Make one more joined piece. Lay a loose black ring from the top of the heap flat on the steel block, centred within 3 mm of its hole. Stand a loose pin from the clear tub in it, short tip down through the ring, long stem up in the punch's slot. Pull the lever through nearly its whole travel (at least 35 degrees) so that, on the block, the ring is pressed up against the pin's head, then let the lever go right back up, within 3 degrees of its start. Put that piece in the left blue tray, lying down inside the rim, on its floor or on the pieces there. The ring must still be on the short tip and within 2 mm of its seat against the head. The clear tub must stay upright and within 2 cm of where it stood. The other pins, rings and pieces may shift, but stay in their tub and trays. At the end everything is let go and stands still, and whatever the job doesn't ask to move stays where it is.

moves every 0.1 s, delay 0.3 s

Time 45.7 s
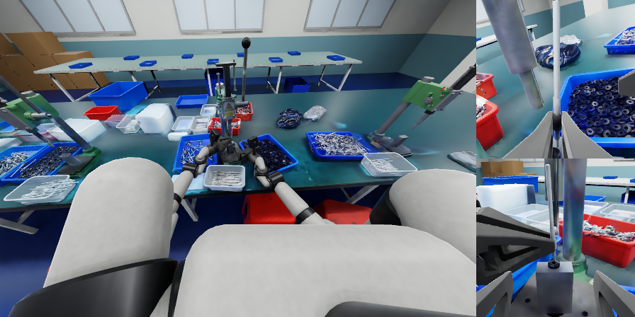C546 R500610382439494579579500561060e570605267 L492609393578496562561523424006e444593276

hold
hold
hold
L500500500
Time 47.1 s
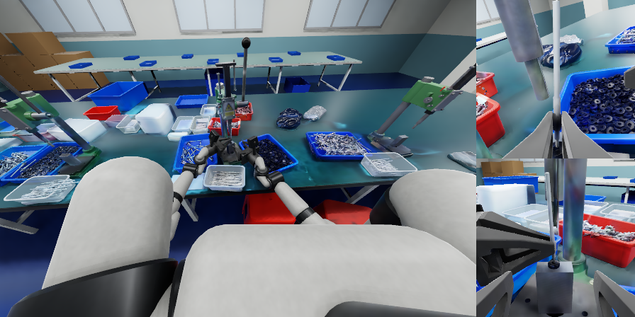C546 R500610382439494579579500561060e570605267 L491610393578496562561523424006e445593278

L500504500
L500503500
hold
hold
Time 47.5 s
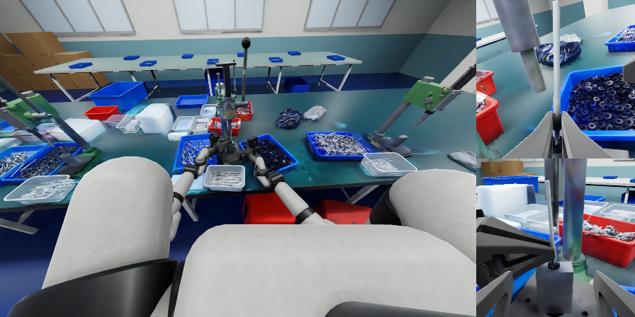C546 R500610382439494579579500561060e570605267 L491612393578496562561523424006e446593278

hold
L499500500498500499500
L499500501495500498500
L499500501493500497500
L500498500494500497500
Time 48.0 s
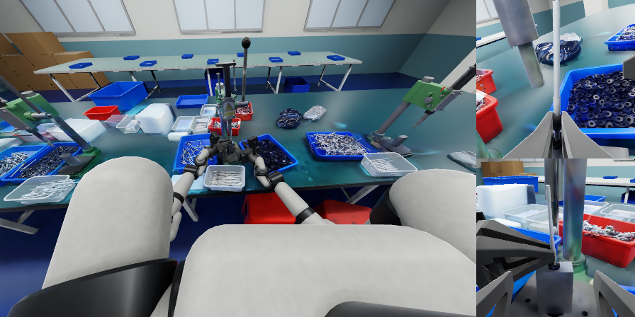C546 R500610382439494579579500561060e570605267 L491613393578496562561523424006e446593278

L500499500493500497500
L500500500493500496500
L500500500494500498500
L500500500495500499500
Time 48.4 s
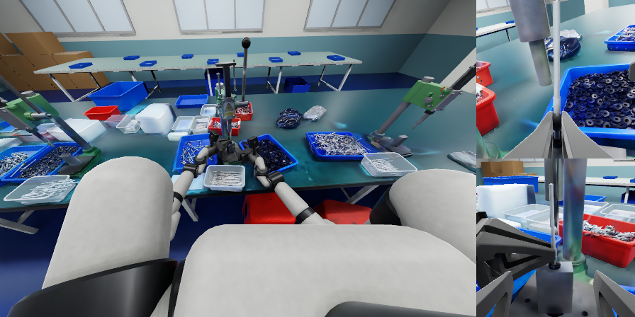C546 R500610382439494579579500561060e570605267 L491613394578499563562514423006e445593278

L500499501496500500500
L501499501496499500500
L501499500495499500500
L501500500495499500500
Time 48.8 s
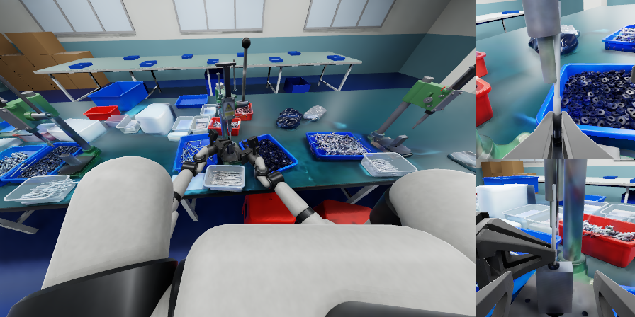C546 R500610382439494579579500561060e570605267 L491613395578503562562508422006e443592277

L500499501497500498500
L499500501498500496500
L498500501498500495500
L499500501499500495500
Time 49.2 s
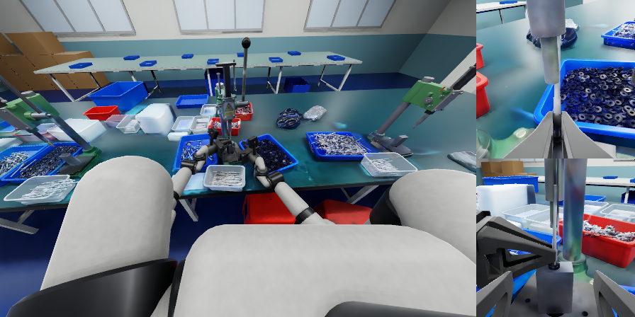C546 R500610382439494579579500561060e570605267 L491613395578506562562505422006e442591277

L499500500499500497500
hold
hold
hold
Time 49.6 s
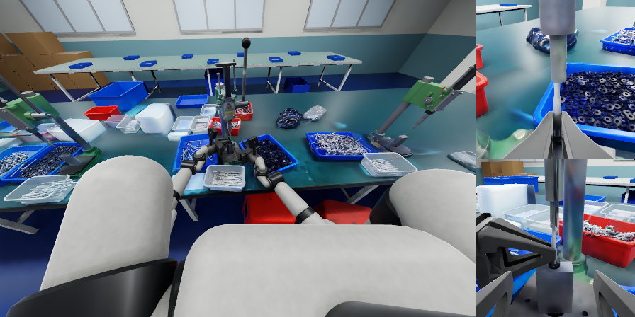C546 R500610382439494579579500561060e570605267 L491613395579503562562501421006e443591278

R502495498 L499500500499499499514
R504490497 L499499500499499499508
R510477495499501500500
R514467495498503500500
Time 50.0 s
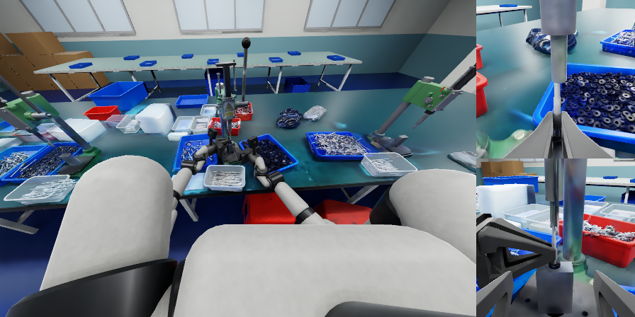C546 R501610382439494579579500561060e571605266 L491614395579503562562500421010e443591278

R517463495499505499500
R511478496499503499500
R510479496499503499500
R513474495498504499500
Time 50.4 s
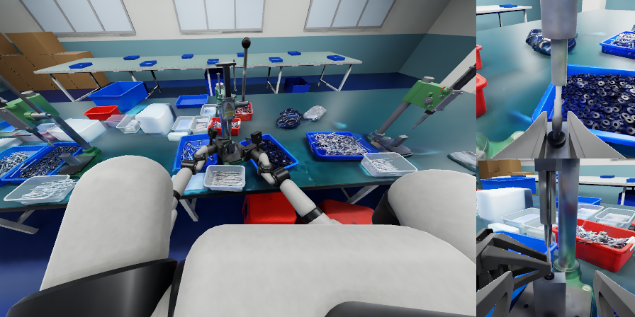C546 R505599380441496581581500559060e575604264 L491613395579503562562500421014e443591278

R515461495499504500500
R510474497
R507475499499503499500
R507470499498504499500
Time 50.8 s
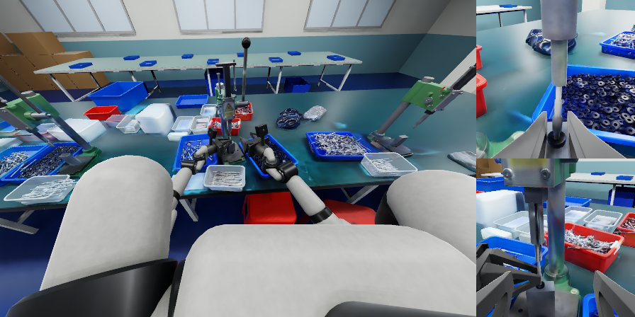C546 R510589378445498583583501555060e579603264 L491613395579503562562500421014e443591278

R509457498500504500500e495499507
R506470500e493501505
R502472501500503500500
R501469503498504499500
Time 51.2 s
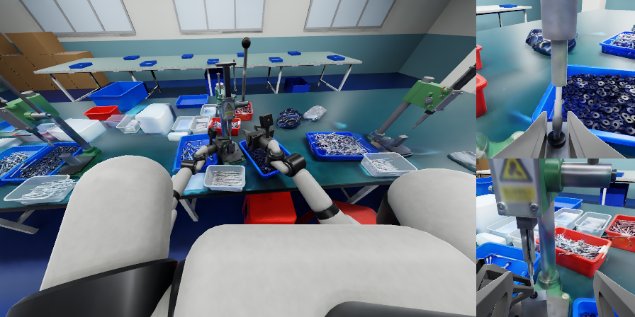C546 R514579377449501586586500551060e580602265 L491613395579503562562500421014e443591278

R501454503500504500500
R499464501
R500469502501502500500e482499513
R500468503499503499500e475498517
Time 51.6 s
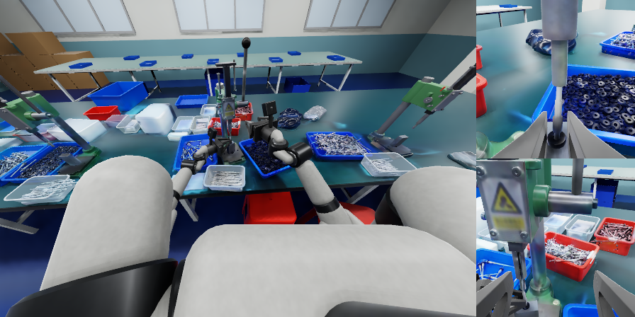C546 R515569378453504588588500547060e577602269 L491613395579503562562500421014e443591278

R499455504500504501500
R498464502
R500466502501503500500
R502466503499503499500
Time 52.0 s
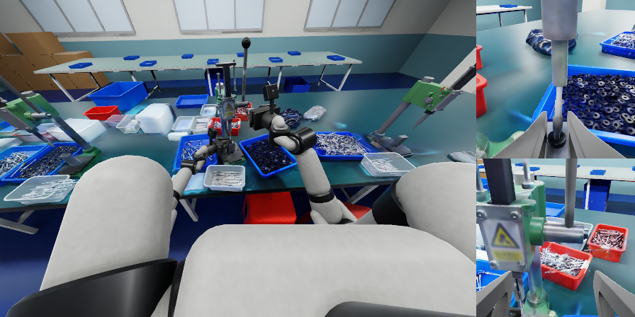C546 R515558380456506590590500544060e571600276 L491613395579503562562500421014e443591278

R500456504500504500500e468486525
R499467502e470491516
R497468501500501501500
R497466502499502500500
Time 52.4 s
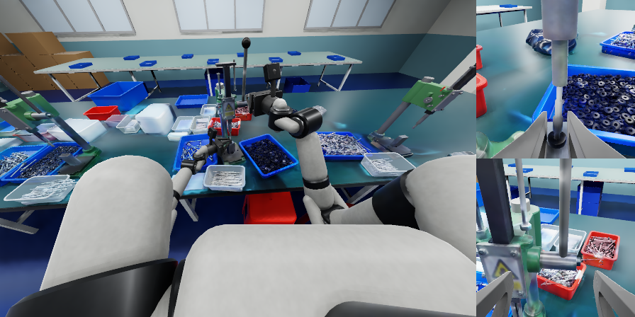C546 R517545382462507592593499538060e564596284 L491613395579503562562500421014e443591278

R498454503500503500500
R500469502
R499472506500503500500e479481515
R498471510499504499500e475476517
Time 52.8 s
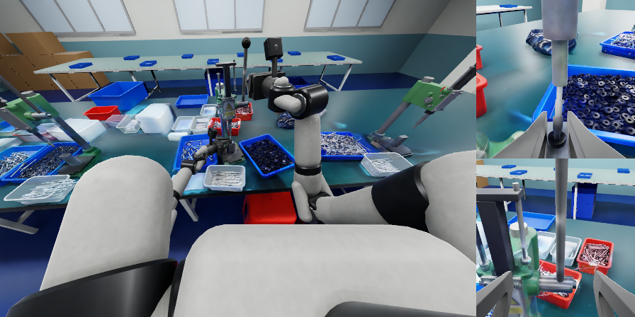C546 R516533383464508593593500536060e554590292 L491613395579503562562500421014e443591278

R493465510499502500500
R495472504
R495485509500500500495
R495491513499500500495
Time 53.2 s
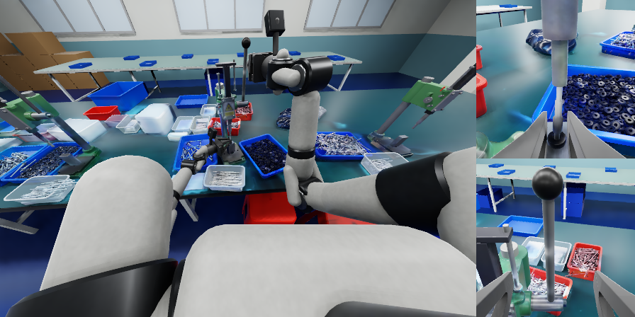C546 R516522386469509595595500531060e548582299 L491613395579503562562500421014e443591278

R495491514499500500494
R494484509
R494488508
R496491507
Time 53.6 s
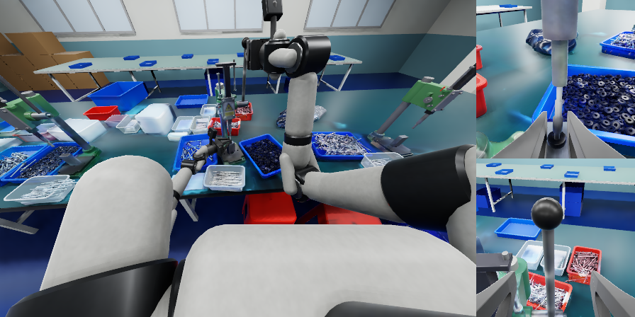C546 R515518391470510595595500530054e545576302 L491613395579503562562500421014e443591278

R496492505
R497491505e491494501
R496492505e491494501
R495492505
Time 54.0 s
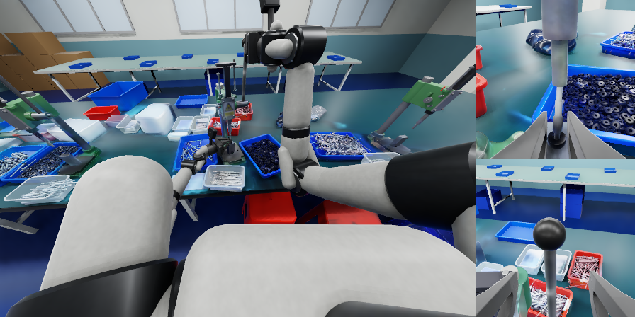C546 R513516394470510595595500530053e543573304 L491613395579503562562500421014e443591278

R496494503
R497494500
R496496498
R496496499
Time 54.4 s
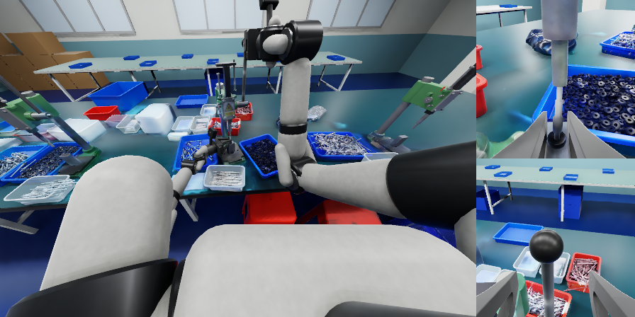C546 R513515397471510595596500529053e542571305 L491613395579503562562500421014e443591278

R498496499
R498497499
R498499499
hold
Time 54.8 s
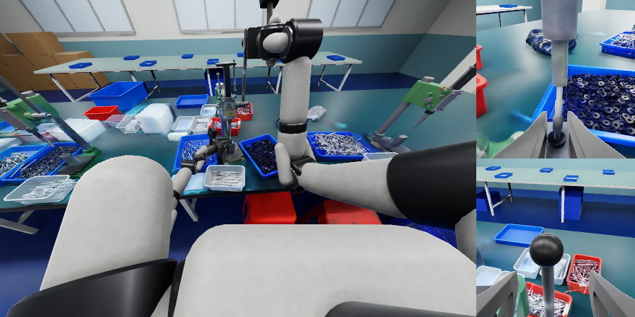C546 R513514396470509595595500530053e541571305 L491613395579503562562500421014e443591278

hold
R497500509500500500491
R493500517500500500491
R491501521500500500492
R491499521
R493498515500500499482
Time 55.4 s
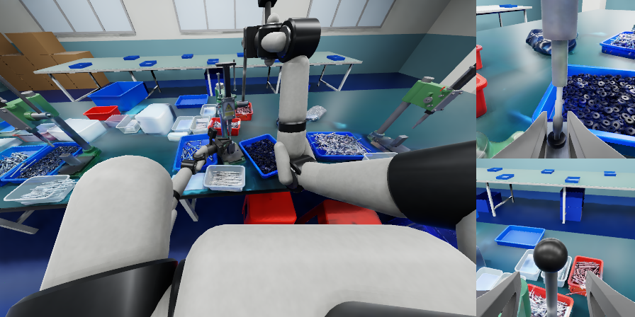C546 R511514400469509595595500531043e541570305 L491613395579503562562500421014e443591278

R497497510500500499482
R498496504501500500482
R499496503501500500482
R500497499503500501491
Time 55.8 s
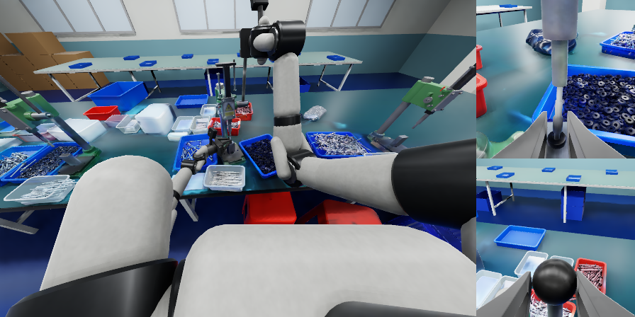C546 R508515405469510595595500531030e540567306 L491613395579503562562500421014e443591278

R502497496505500501491
R506497487509500503491
R509499479512501504490
R511501473515501505490
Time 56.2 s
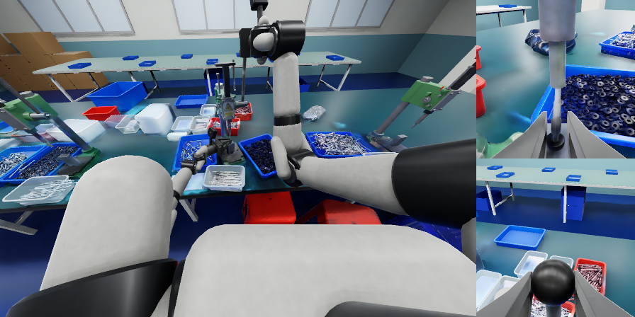C546 R508515405469508595595500531030e540570305 L491613395579503562562500421014e443591278

R512506471516501505490
R512508469516501505490
R512510468517501506490e510540464
R511512469516501505490e508537462 L501500501
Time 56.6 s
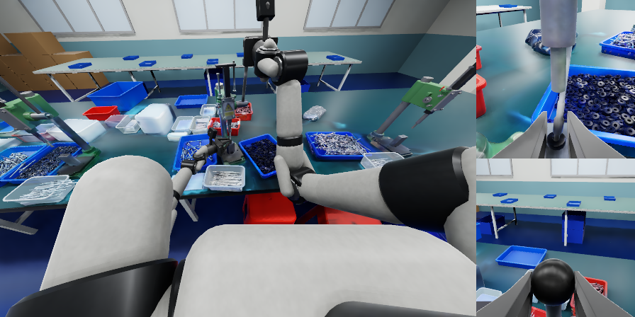C546 R511516396469488594595500532030e544582298 L491613395579503562562500421014e443591278

R511512471515501505490 L501501502
R510513475513500504490 L501501502
R509513476513500504490 L502502502
R506508485508501502490 L502500502
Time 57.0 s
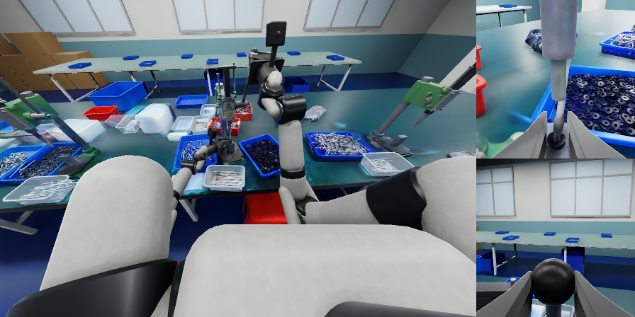C546 R515521385471465589595500531030e548596285 L491613395578503562562499421014e443591278

R505506486507501502490 L502498501
R504508487508501502490 L501498501
R504505487508501502490e498508483
R503506491505501501490e496506486
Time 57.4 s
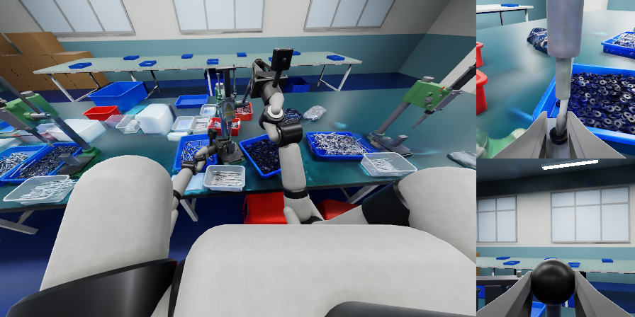C546 R518525378473452584595500531030e551603275 L491614396578503562562499422014e444591278

R503506492505500501490
R502504492505500501490
R502503493504500501490
R502503494504501501490
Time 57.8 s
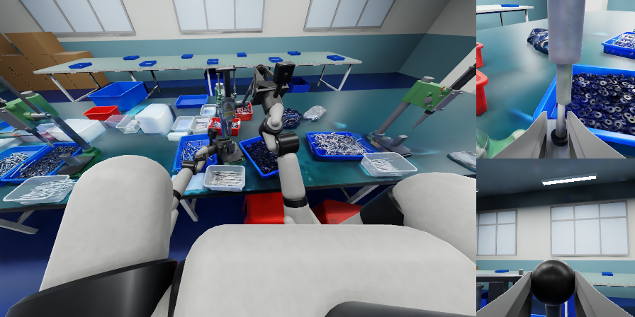C546 R519528374474444579595500531030e551606270 L491614396578502562562499422014e444591278

R503502493505501501490
R502503493504500502490
R502502494503500501490
R502500496
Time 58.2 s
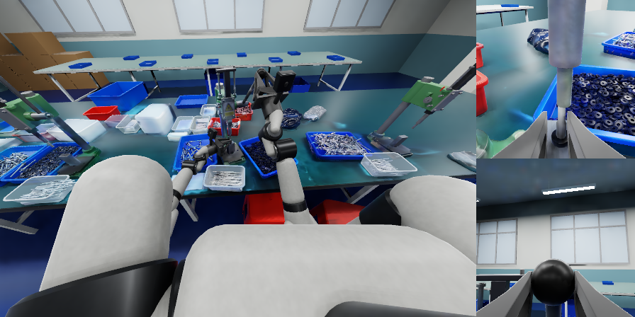C546 R520530373475440576595500531030e551607267 L491614396578503562562499422014e444591278

R501499497
R501498497
R501498497
R501499497
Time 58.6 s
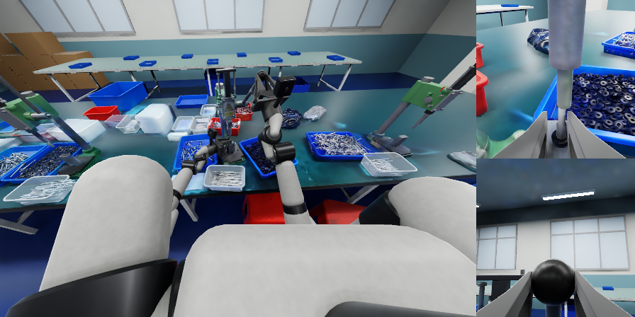C546 R520531372476438575595500531030e551607266 L491614396578503562562499422014e444591278

R501499497
R501498497
R501498497
R499493502498500499507
R498488507494500498500
R495482516488501496500
R493478521485501495500
R491477525484500494500
R490477527484500494500
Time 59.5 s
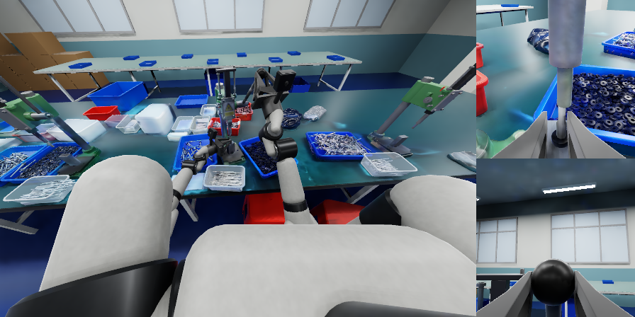C546 R519528375474446580595500531030e550605271 L491614396578503562562499422014e444591278

R494484517490501496500
R493486518490501496500
R492484525486501495500
R492487519489500496500
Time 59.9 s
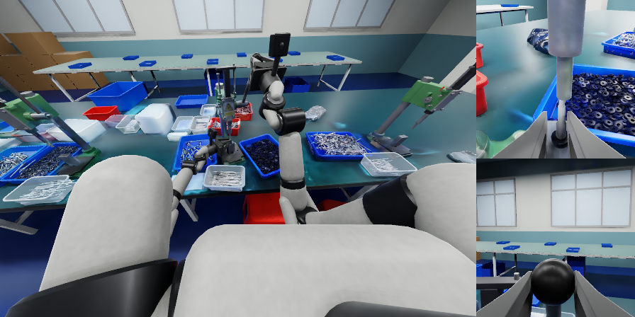C546 R515520385471466589595500531030e546596284 L491614396578503562562499422014e444591278

R492489519490500496500
R492488526486500495500
R492490521489500496500
R493492516491500497500
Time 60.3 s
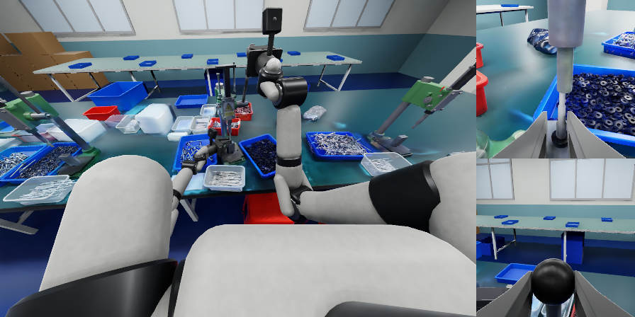C546 R513517393469483594595500531030e542586295 L491614396578503562562499422014e444591278

R493493520489501496500
R492494519490500496500
R495495512494500497500
R499496505497500499521
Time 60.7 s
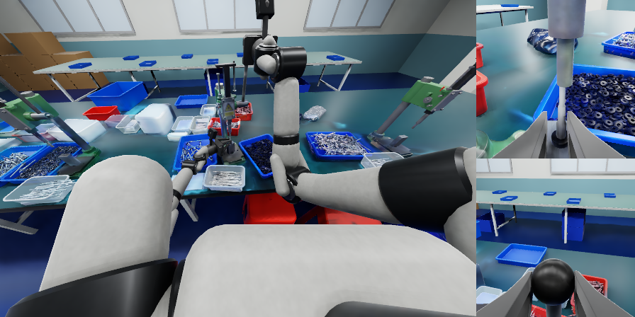C546 R509515403469501595595500531030e539575302 L491614396578503562562499422014e444591278

R500500500500500500521
R500500500500500500514
R502502500
hold
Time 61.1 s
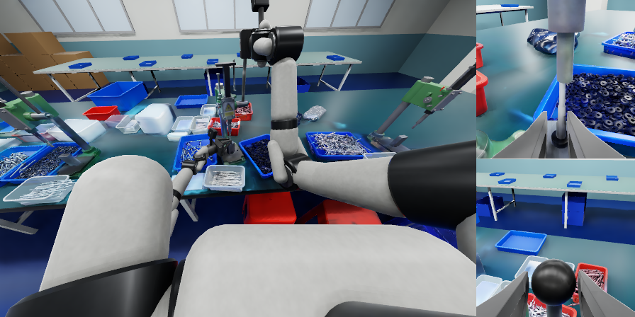C546 R508514406468507595595500532048e537569305 L491614396578503562562499422014e444591278

hold
R504498490 L500499499500500500495
R508497481 L501499499500500500495
R509498477 L501499499500500500495
R508502482 L501499499500500500495
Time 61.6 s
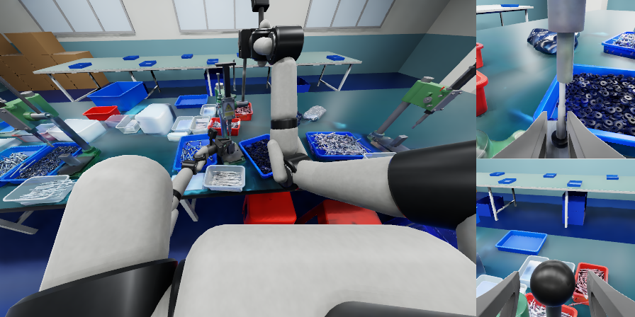C546 R509514404468506595595501532050e537569305 L491614396578503562562499422012e444591278

R506504486 L500499500500500500495
R504502492 L500498500500500500495
R505501494 L500499499500500500495
R505502493 L500499500500500500507
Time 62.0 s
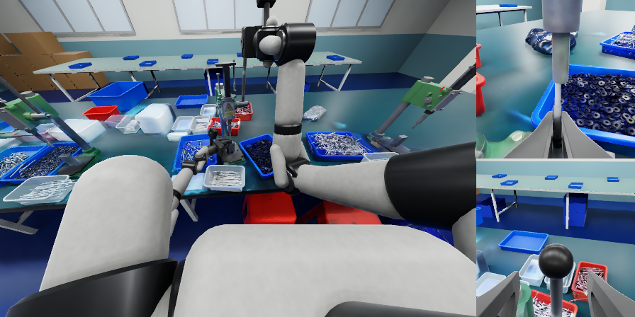C546 R511513397467505594595501533050e538572304 L491614395579503562562499421006e444591278

R505501491
R504501492
R505501493
R504502493
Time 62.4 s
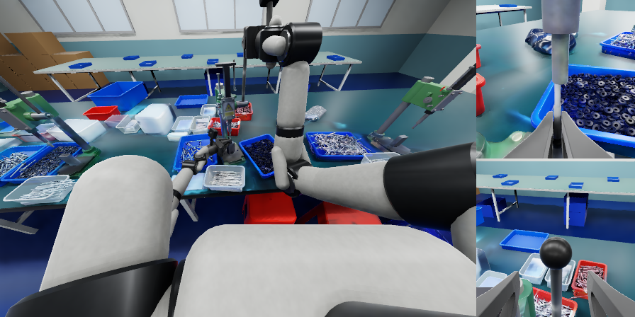C546 R512513394467505594594501533050e539573303 L491614395579502562562499421006e444591278

R504502494
R503502497
R503502499
R502501499
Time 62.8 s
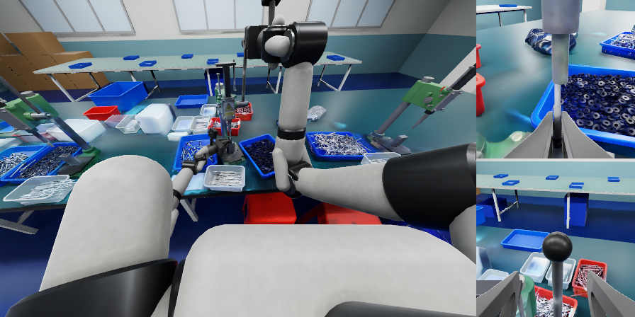C546 R512513391467505594594501533050e539574303 L491614395579502562562499421006e444591278

R502501499
R502502499
R501501500
hold
hold
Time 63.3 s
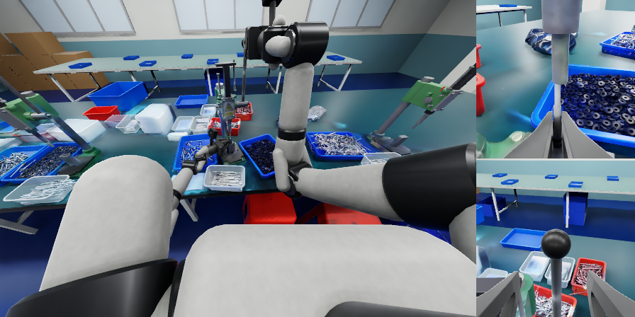C546 R513513391468506595595501532050e540574303 L491614395579502562562499421006e444591278

hold
L500497499
L501494499501500501500
L501492498503500502500
L501492498503500502500
L502494498506500505500
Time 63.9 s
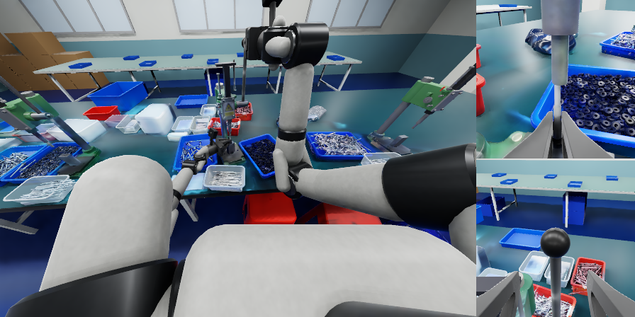C546 R513513391468506595595501532050e540574303 L491613395579502562562500421006e444591278

L503497497509500507500
L504498495509500507500
L504497495508500507500
L505493494506501505500
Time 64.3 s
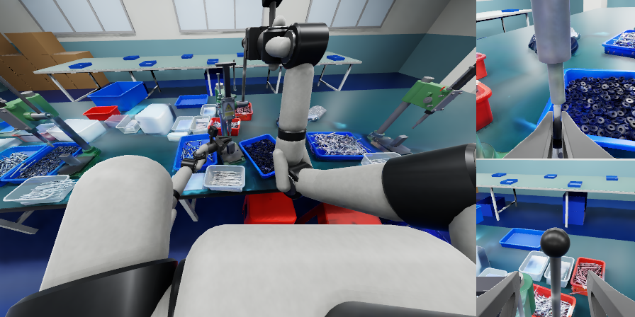C546 R513513391468506595595501532050e540574303 L491610395578502562562511422006e442591278

L505489493505501504500
L507490488502500503500
L510490483500499502500
L499497481493496506500
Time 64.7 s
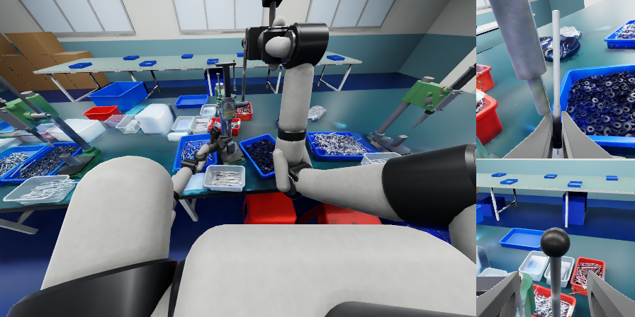C546 R513513391468506595595501532050e540574303 L492608393578503563561522424006e441591276

L487504481487493511500
L481505482486493512500
L482503483487493512500
L480506486486492512500
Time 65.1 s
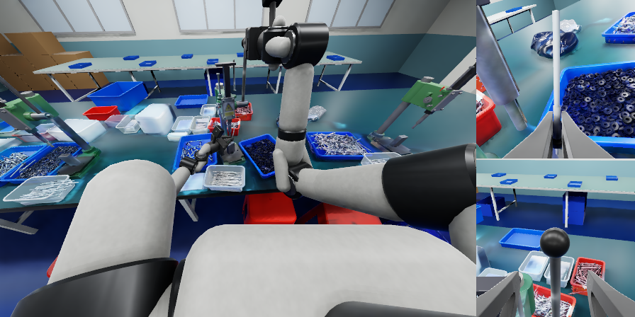C546 R513513391468506595595501532050e540574303 L493606387573515566563522426006e433588270

L478505489487492511500
L476505494488493511500
L475503498488493512500
L474503501488492512500
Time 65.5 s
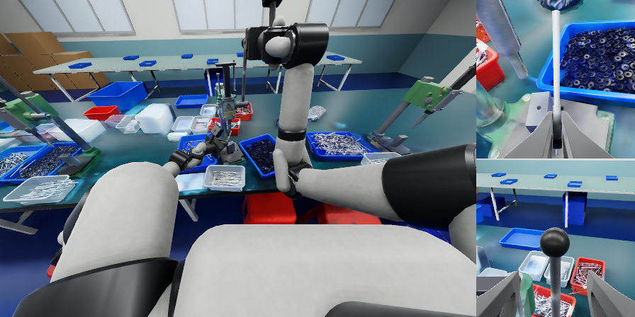C546 R513513391468506595595501532050e540574303 L485609381561540568567518429006e424579267

L476503501488493512500
L478506500487493511500
L477507501487493511500
L476507502488492511500
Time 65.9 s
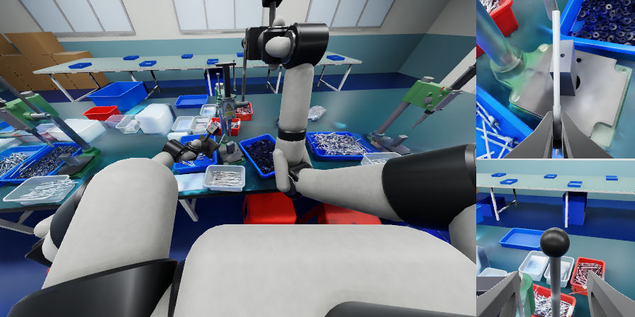C546 R513513391468506595595501532050e540574303 L474612380545561565572518433006e421572270

L478505501488492511500
L478505502488493511500
L477505503488493511500
L478505503488493511500
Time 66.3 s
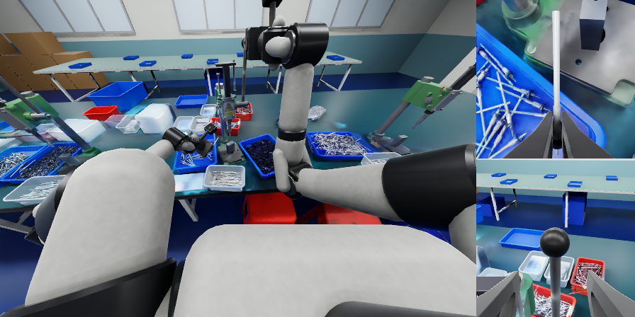C546 R513513391468506595595501532050e540574303 L464617379527579555576517438006e422567276

L480505502487493511500
L484509502487493511500
L489510503489494510500
L498507502493497505500
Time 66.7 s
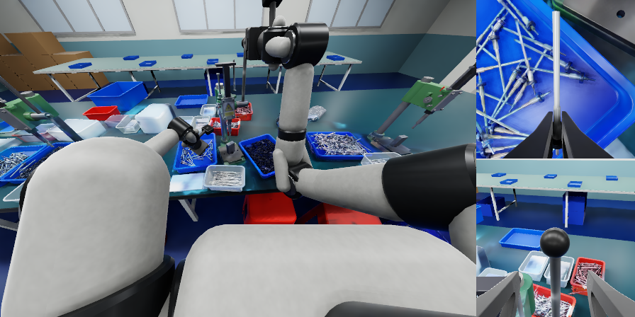C546 R513513391468506595595501532050e540574303 L453621379506591541580521444006e426563284

L502506501495498503500
L501508501496498503500
L503511499496498503500
L504509499496498502500
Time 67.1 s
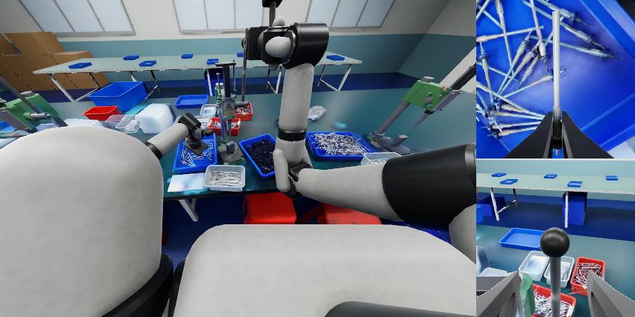C546 R513513391468506595595501532050e540574303 L449625380493595531581523447006e432560291

L502506500497499502500e509492509
L501505501497499502500e508491509
L501504502497499502500
L504505501497499502500
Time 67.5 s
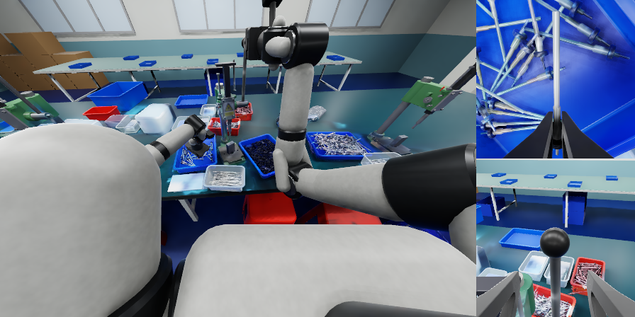C546 R513513391468506595595501532050e540574303 L449629379488596525582524448006e436560294

L503503500
L502501500
hold
hold
